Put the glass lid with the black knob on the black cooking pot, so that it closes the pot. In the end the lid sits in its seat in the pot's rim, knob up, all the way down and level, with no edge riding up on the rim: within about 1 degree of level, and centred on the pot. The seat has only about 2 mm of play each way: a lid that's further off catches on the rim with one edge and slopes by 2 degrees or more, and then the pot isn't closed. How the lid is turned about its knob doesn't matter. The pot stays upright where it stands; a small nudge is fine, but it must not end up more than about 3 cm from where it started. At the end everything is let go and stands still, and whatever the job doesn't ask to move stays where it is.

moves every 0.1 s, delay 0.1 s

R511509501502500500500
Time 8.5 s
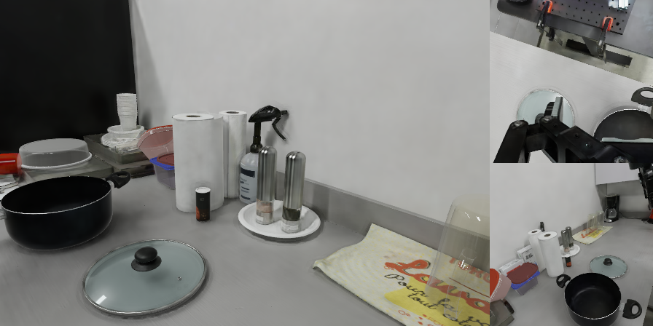C517 R383498389502594465412519545087e340407303

R522517502505500500500
R534526503506499500500
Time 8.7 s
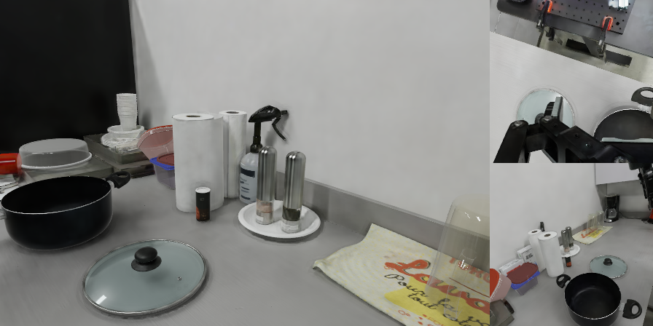C517 R383499389502594465413518545087e341407303

R541530502506499501500
R544532502505498500500
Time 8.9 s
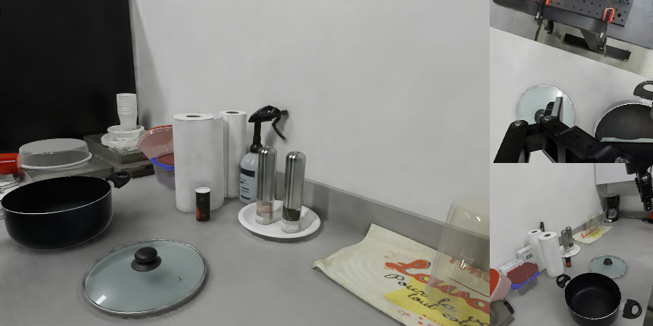C517 R387502390501595469413516546087e341406304

R544533503505498500500
R544533504505498500500
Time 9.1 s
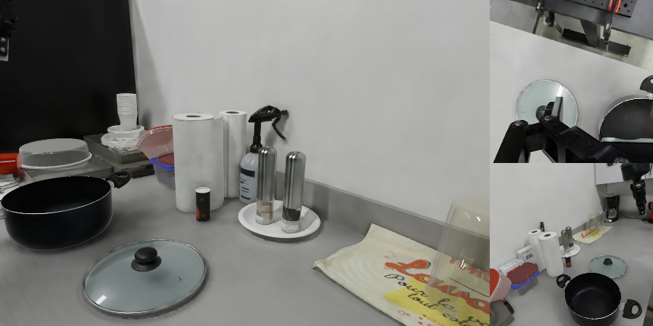C517 R393507390501596471413515547087e343406305

R543532504505497500500
R543532503505497499500
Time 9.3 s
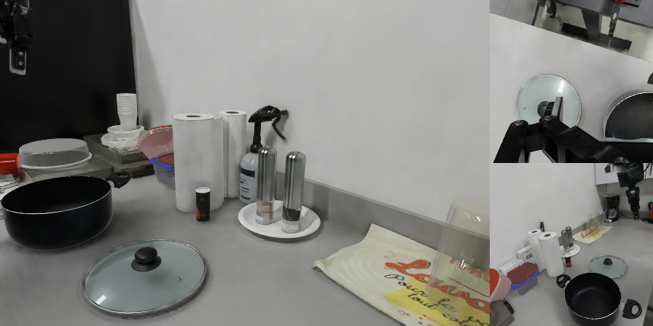C517 R399512390500597474413513547087e346406308

R543532503505497499500
R542533503505497499500
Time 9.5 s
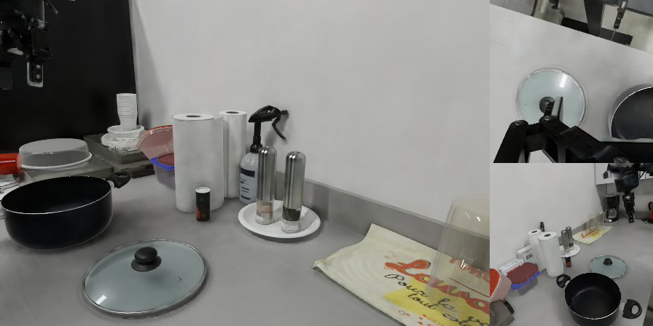C517 R405516391500597476413512547087e349406310

R542534503505497499500
R542534504505497499500
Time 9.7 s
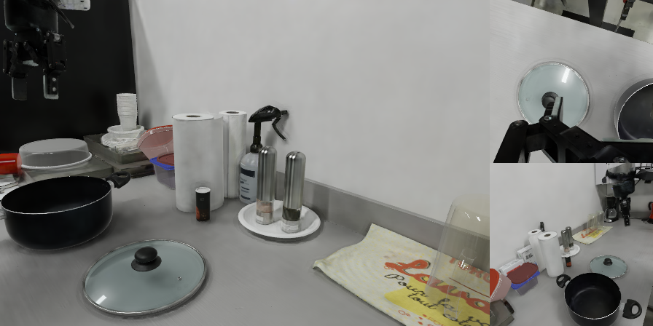C517 R411521391500598479413510547087e352406313

R541535504505498500500
R541535504505498500500
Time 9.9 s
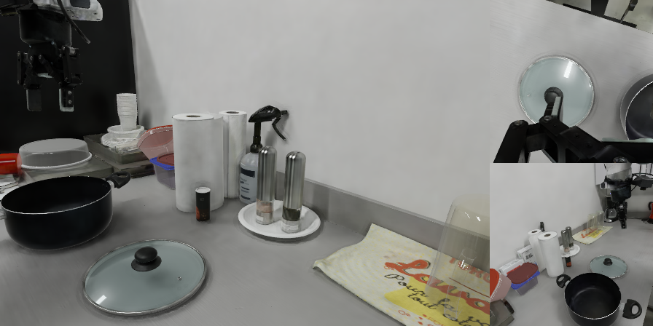C517 R416526392500598482412509547087e355406316

R541536504505497500500
R541535504505497499500
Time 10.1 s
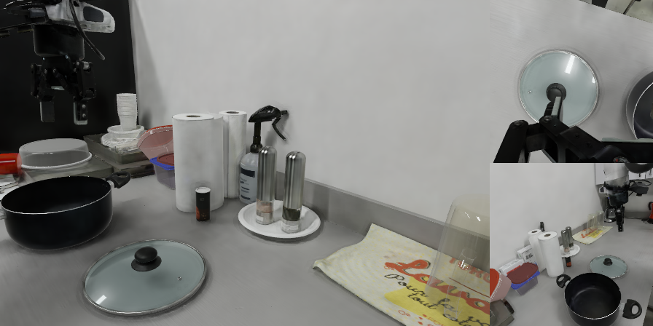C517 R421532392500599485412507548087e359407319

R541536505505497499500
R541536506505497499500
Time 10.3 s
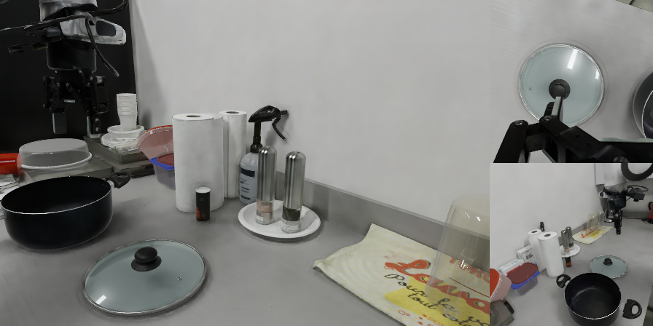C517 R426537392500599487412506548087e363408322

R541537507504497499500
R540538507504497499500
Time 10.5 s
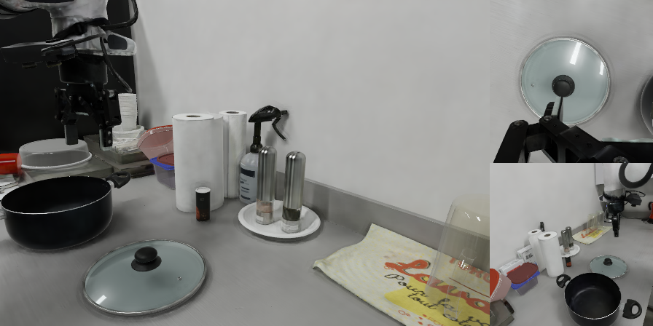C517 R431542393500599490412505548087e368409324

R540540507505497499500
R539541507505498500500
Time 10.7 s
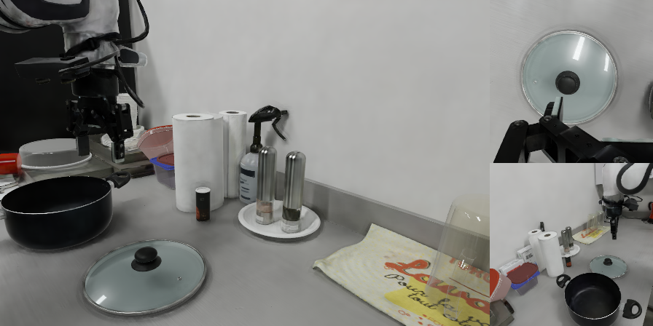C517 R435548393500600492412504547087e372411328

R537543507505498500500
R534544508505498500500
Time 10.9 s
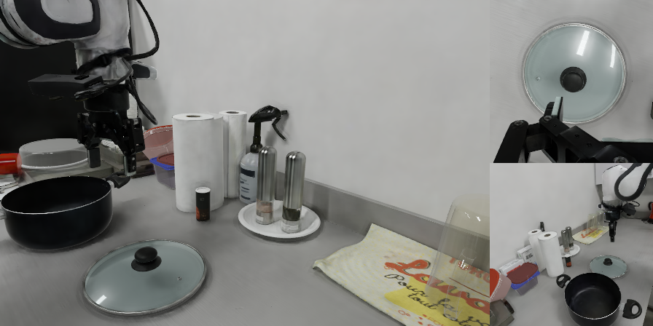C517 R440554393500600494412503547087e378414331

R531542509506498500500
R524532508505498500500
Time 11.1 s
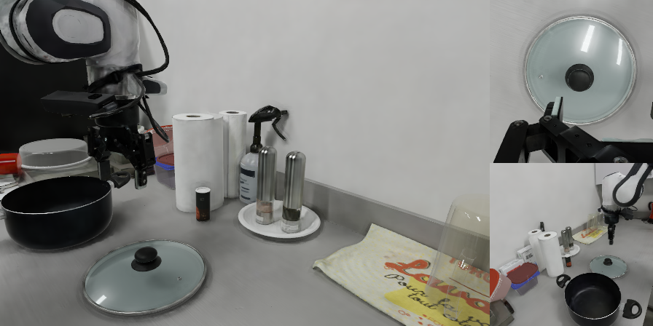C517 R444560393500600496412502547087e383417334

R519528507504499500500
R515523507
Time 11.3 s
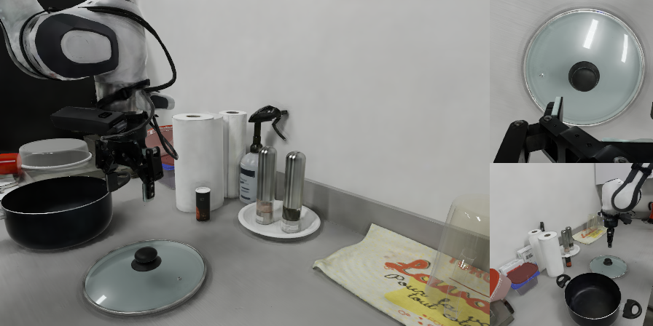C517 R447566394500600498411501546087e387420336

R512520507
R511518506
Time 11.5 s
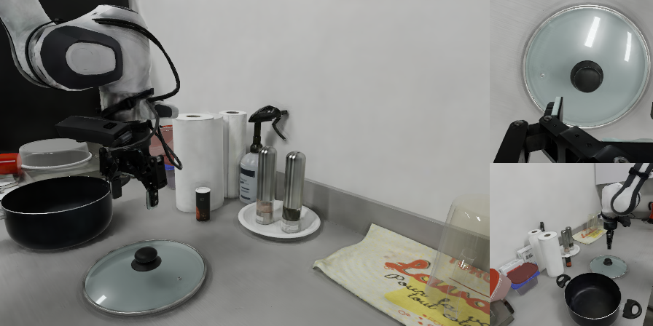C517 R448569394500600499411500546087e389422337

R511516505
R511514504
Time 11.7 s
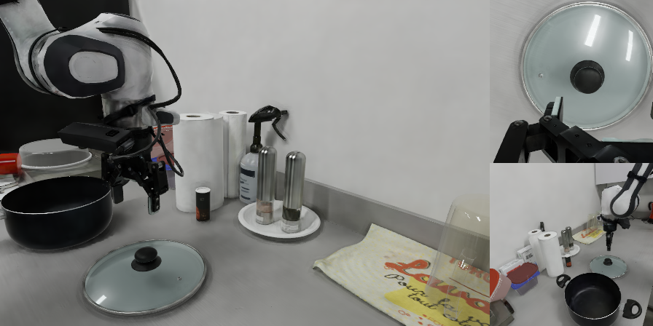C517 R448572394499600499411500547087e391423339

R510512504
R510510504
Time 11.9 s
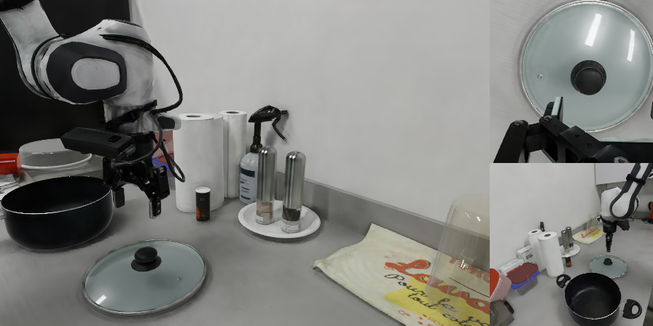C517 R449574395499600499412500547087e392425339

R510510503
R510509503
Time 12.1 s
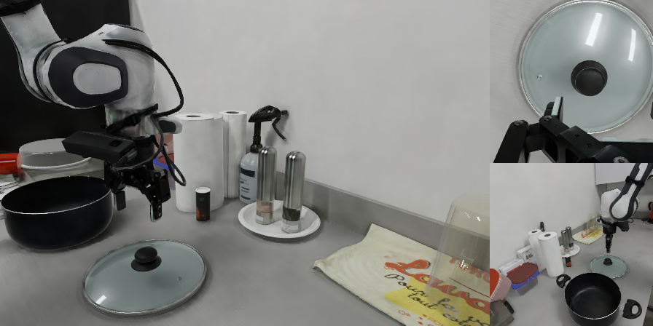C517 R449576395499600499412500547087e393425340

R509507503
R509504503
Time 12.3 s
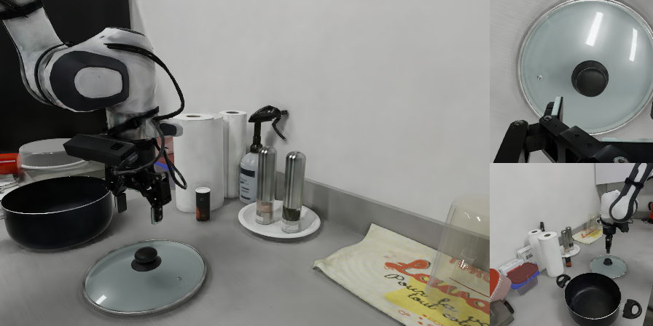C517 R449577395499600499412500547087e394426341

R508502503
R508500502
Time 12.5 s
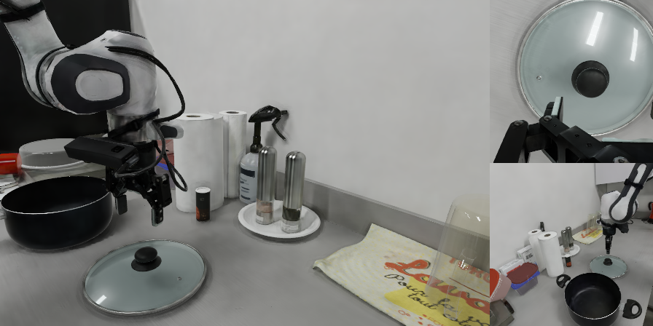C517 R449578395499600499412499547087e394427341

R508500502
R508500502
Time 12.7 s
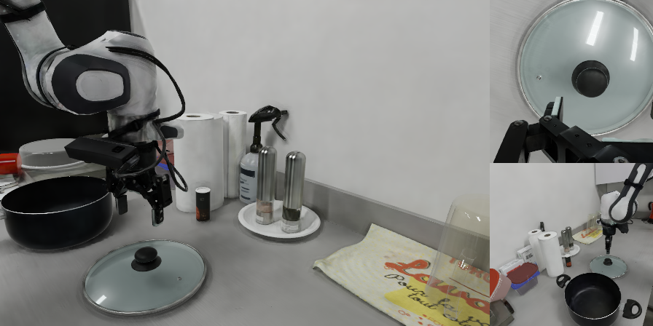C517 R450578395499600499412499547087e395427341

R506500502
R504500501
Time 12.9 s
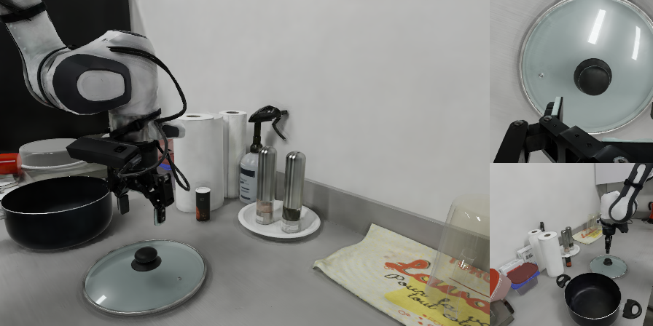C517 R451577395500600500411500546087e395427341

hold
hold
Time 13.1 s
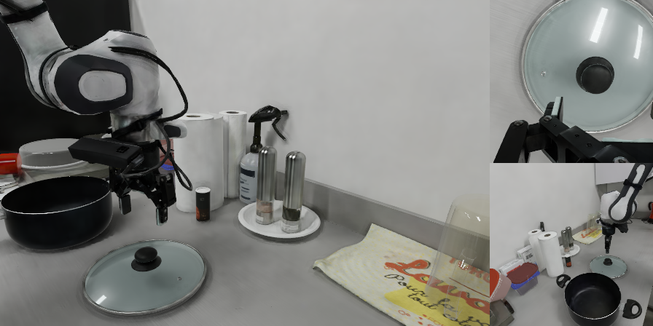C517 R452577395500600500411500546087e395427341

hold
hold
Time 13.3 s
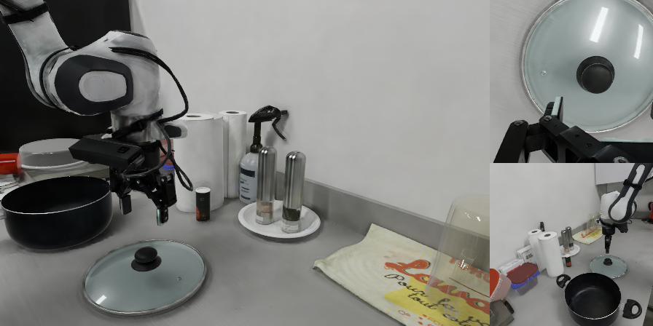C517 R452578395500600500411500546087e395427341

R499515501500500500482
R500528501500500500482
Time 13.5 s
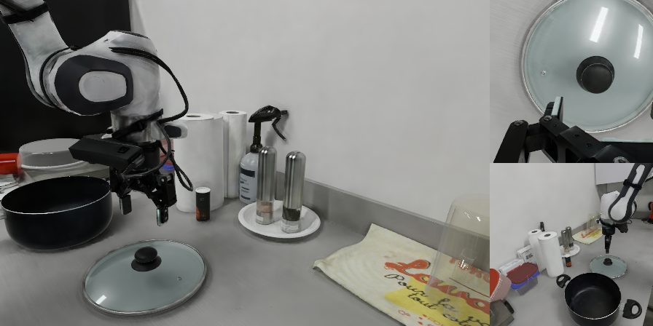C517 R452578395500600500411500546086e395428341

R500531500499500500486
R501534500
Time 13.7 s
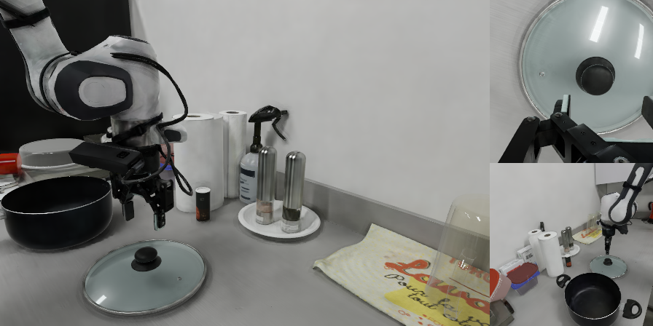C517 R451581395500600501411500546071e396429342

R502531501
R502526503
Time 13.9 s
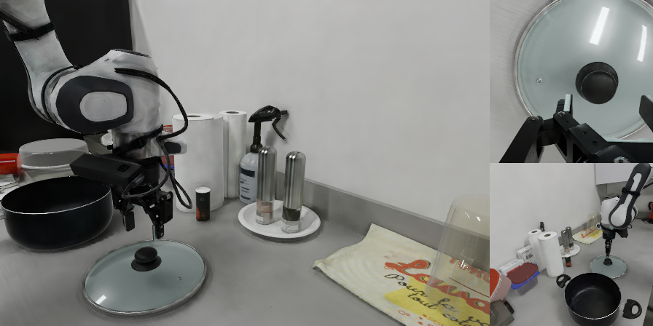C517 R451586395499600500411499546070e399432344

R502522503
R501518503
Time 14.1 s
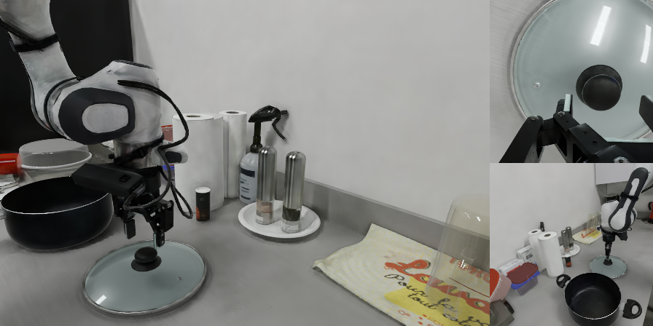C517 R451590395499600500411499546070e401435346

R501512502
R501510502
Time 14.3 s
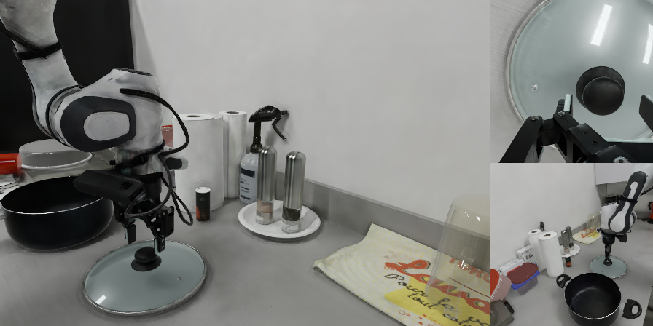C517 R451593395499600500411499546070e402437347

R501508501
R501509501
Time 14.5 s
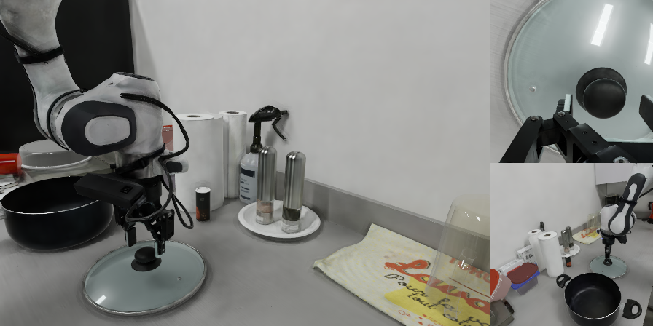C517 R451594395499600500411499546070e402438347

R501509501
R501509501
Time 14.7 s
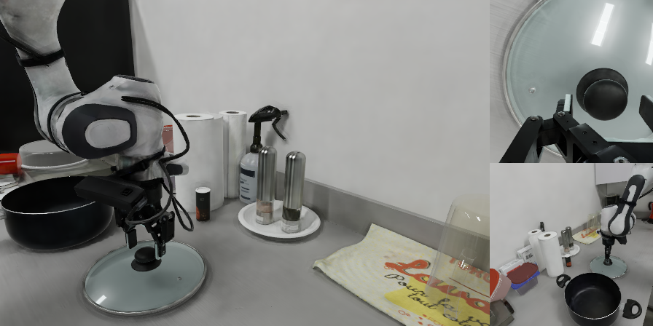C517 R451595395499600500411499546070e403439348

R501507501
R500504501
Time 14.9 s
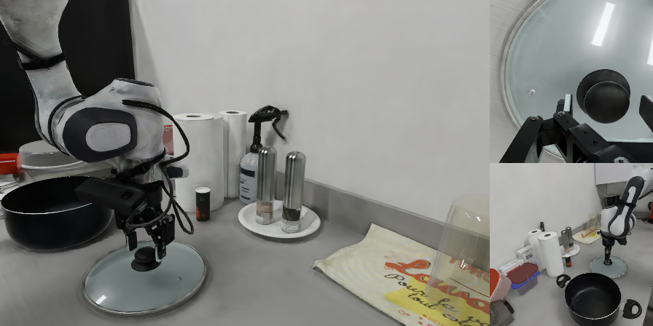C517 R451597395499600500411499546070e403440348

hold
hold
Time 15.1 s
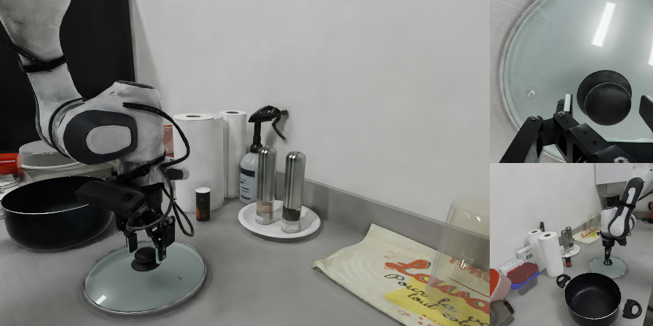C517 R452597395499600500411499546070e404440349

hold
hold
hold
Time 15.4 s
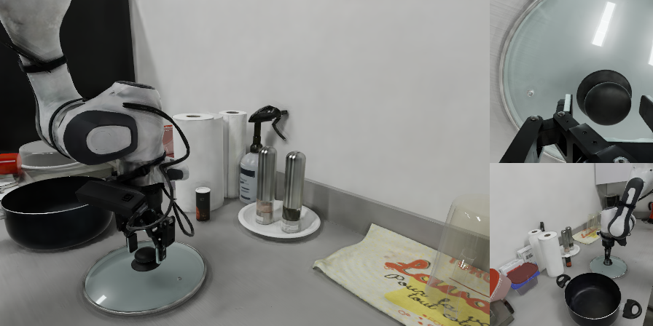C517 R452597395499600500411499546070e404440349

hold
hold
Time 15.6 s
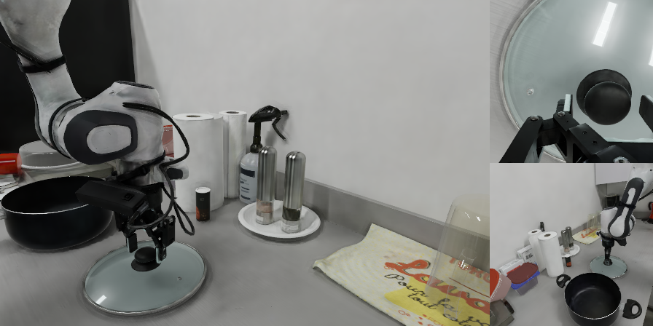C517 R452597396500600500411500545070e403440349

hold
hold
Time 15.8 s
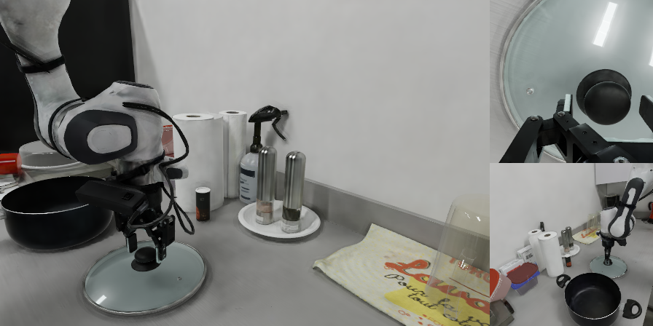C517 R451597396500600500411500545070e403440349

hold
hold
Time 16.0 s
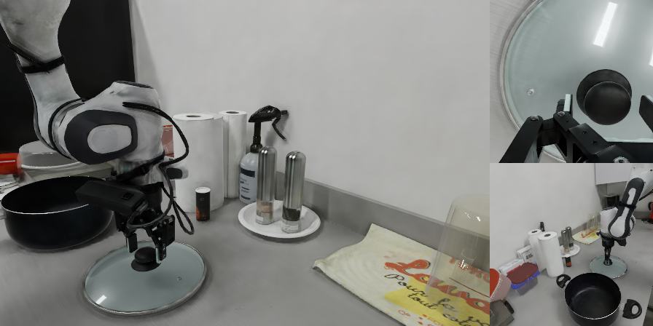C517 R452597396500600499411500545070e403440349

R500499500500500500460
R500499500500500500460
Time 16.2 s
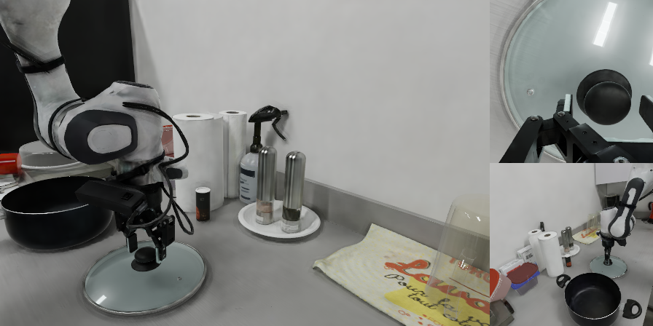C517 R452597396500600499411500546068e403440349

R500499500500500500460
R500499500500500500460
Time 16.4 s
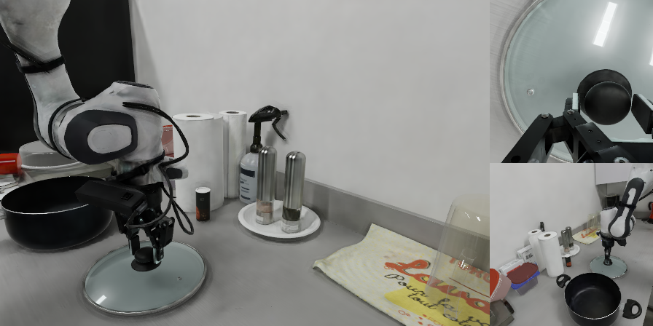C517 R452597396500600499411500546051e403440349

R500499500500500500460
R500499500500500500460
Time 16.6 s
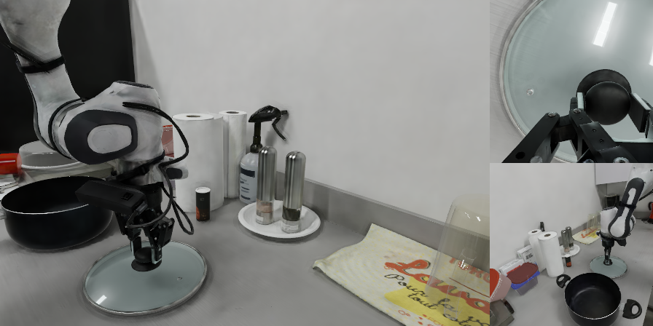C517 R452597396500600499411500546047e403440349

R500499500500500500460
hold
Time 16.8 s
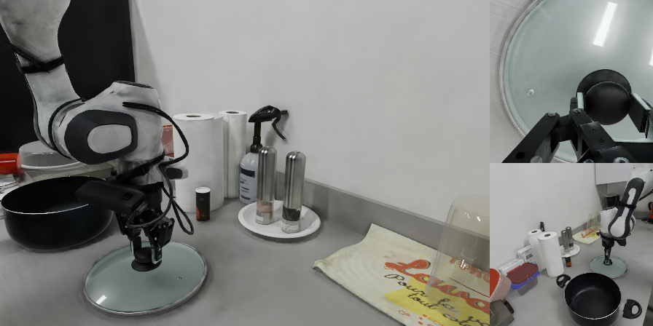C517 R452597396500600499411500546047e403440349

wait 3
R500489500
R500479500
R499461501
R497442501500500501490
R488426504
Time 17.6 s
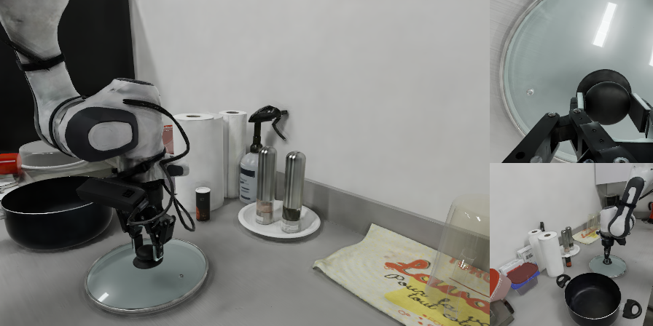C517 R453595396501600500411501546047e402439348

R478416507
R476433504
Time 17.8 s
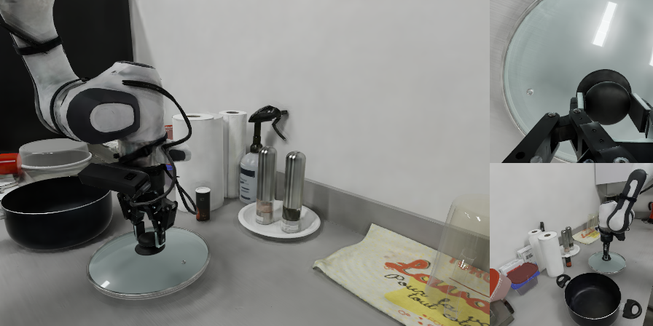C517 R453587398501600500411501545047e399434346

R465440509499500503490
R455447514498500503490
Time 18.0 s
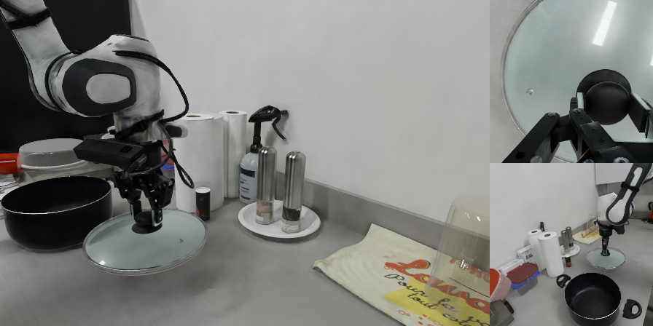C517 R452579400501600500411501545047e395429344

R450457520498501503490
R448464524
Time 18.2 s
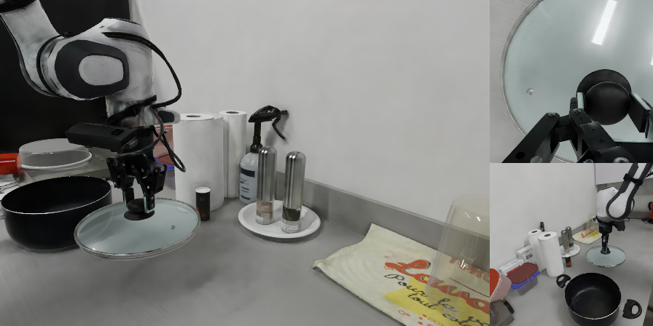C517 R446571402501600499411501545047e390424342

R450469523
R452477521
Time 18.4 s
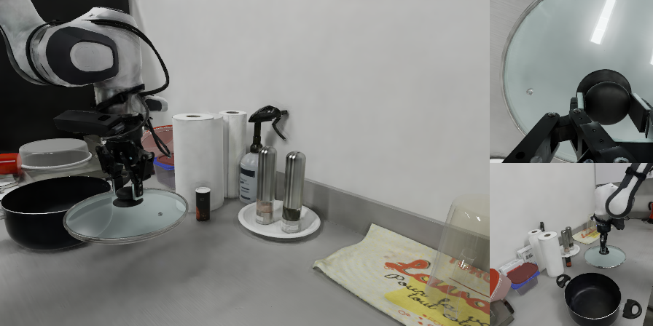C517 R439567407500600499411501545047e386422342

R454482520
R455485520
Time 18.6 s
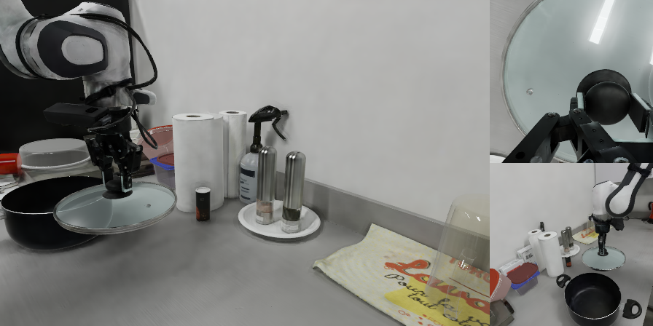C517 R432565412500600499411501545047e383421342

R455487521499500502490
R455487522
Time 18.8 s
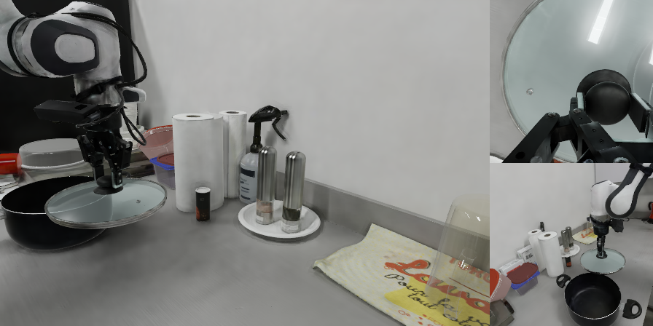C517 R426565415500600499411500545047e381420343

R456487523
R456487523
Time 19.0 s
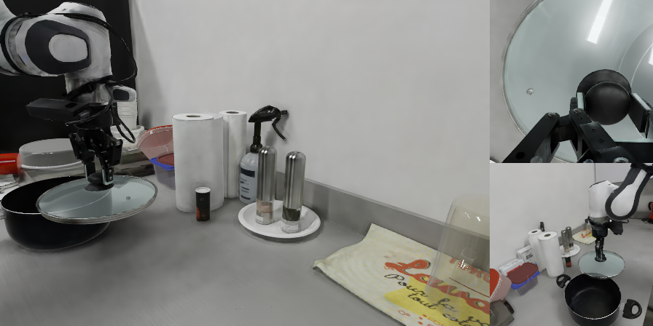C517 R421565418499600499411500545047e380420344

R457488524498500502490
R459488524
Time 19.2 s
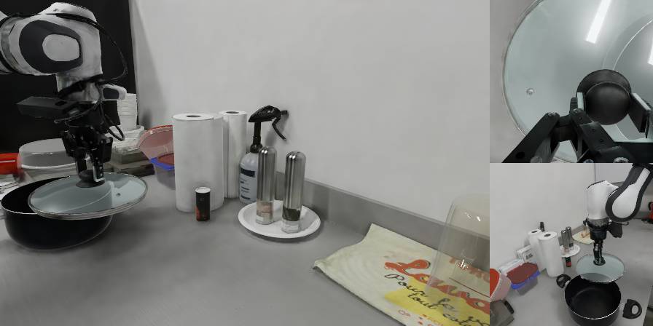C517 R415565422499600499411499545047e378420345

R460488526
R461489528
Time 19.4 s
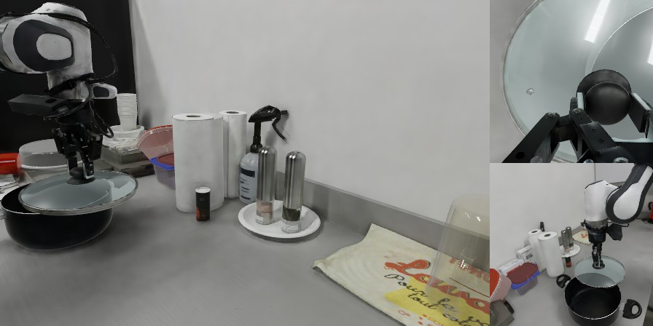C517 R406564427498600499411499545047e376420347

R464491527
R473493521
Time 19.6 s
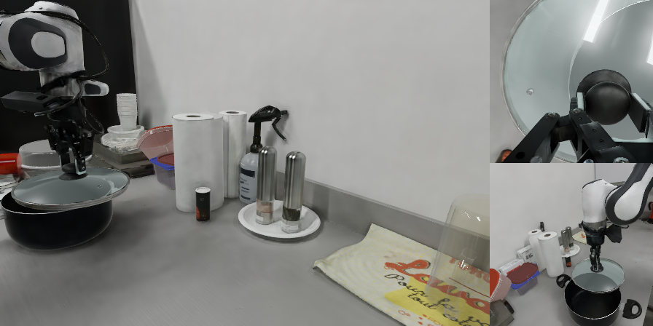C517 R400563430498600499411499545047e374420348

R478495518
R482496516
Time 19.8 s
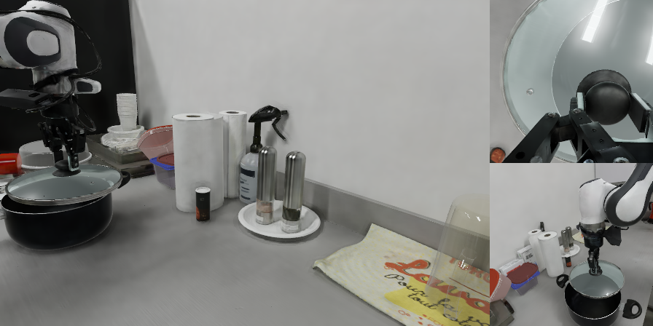C517 R395563433498600499411499545047e373420349

R484496515
R485496515
